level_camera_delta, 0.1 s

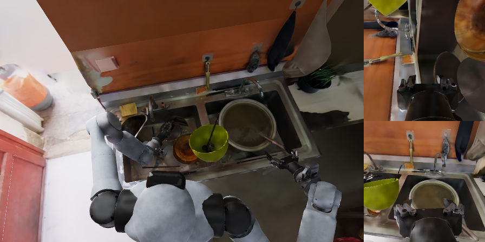R 430 993 302, -25 58 78, 95 -2 32, 90. L -51 1231 552, 55 21 81, -12 98 -17, 59. Camera 1409, -1 91 41, 100 1 0

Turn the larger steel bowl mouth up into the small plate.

L499513496500500499459
